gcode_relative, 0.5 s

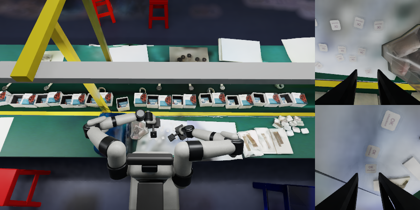R 269 -205 37, -1 -1 -100, 87 48 -1, 33. L 318 4 100, 1 1 -100, -7 100 1, 33. Camera -111 -31 1290, 46 0 -89, 1 -100 0

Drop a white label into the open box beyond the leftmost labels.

T1 G91 G1 X5.2 Y2.4 Z-0.7 A0.5 B-0.6 C0.0 S32.5
T2 G91 G1 X7.6 Y-13.9 Z-56.0 A-0.2 B-0.2 C-8.7 S33.4
